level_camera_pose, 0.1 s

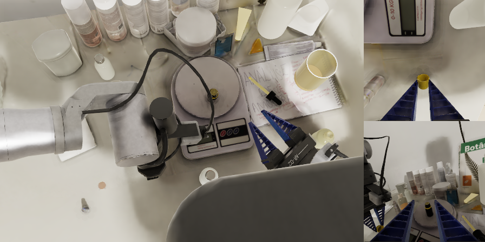R 154 743 168, -64 -16 75, 71 26 66, 39. L -64 853 107, 10 99 -6, 23 -8 -97, 20. Camera 895, 0 98 22, 100 0 0
R538686292436484575571526566039 L484713277510599494523492403020

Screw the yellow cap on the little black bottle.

R538686292436484575571526566038 L490711284517598492531487406000
